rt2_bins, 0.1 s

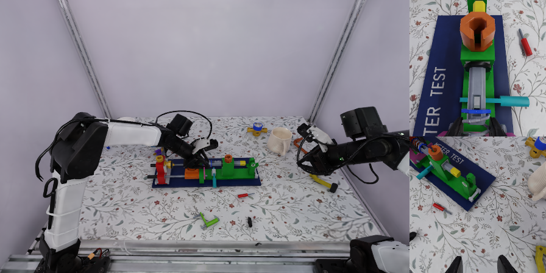R 249 -290 205, 50 44 -74, 66 -75 0, 33. L 348 17 83, 3 -72 -70, -100 -3 -1, 24. Camera -173 6 660, 77 2 -64, 1 -100 -2

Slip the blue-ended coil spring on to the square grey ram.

0 128 128 128 128 128 128 163 128 124 128 128 128 128 255
